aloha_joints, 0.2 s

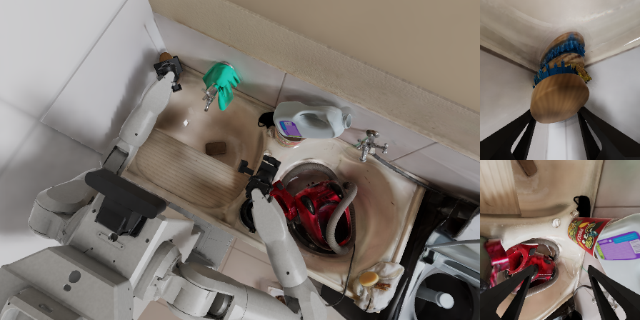R joints -5 -60 19 138 48 -47 78, 450 -247 453, 57 0 -82, 82 3 57, 89. L joints 22 16 -8 -92 -108 -37 86, 681 373 379, 43 51 -75, -77 64 -1, 64. Camera 202 -247 1549, 20 10 -97, 47 -88 0
[0.383, 0.282, -0.143, -1.603, -1.881, -0.638, 1.496, 0.71, -0.093, -1.040, 0.329, 2.403, 0.832, -0.820, 1.361, 0.99]

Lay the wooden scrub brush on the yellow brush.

[0.382, 0.283, -0.142, -1.603, -1.881, -0.638, 1.494, 0.95, -0.093, -1.040, 0.329, 2.403, 0.832, -0.820, 1.361, 0.99]
